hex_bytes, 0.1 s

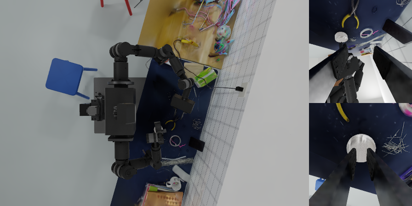R 74 1923 -267, 0 100 1, 18 0 -98, 18. L 215 1819 -146, -19 58 -79, 88 -25 -39, 46. Camera 1990, 2 100 -3, 100 -2 0

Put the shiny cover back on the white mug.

8008018248008008004E4800800800800800800767
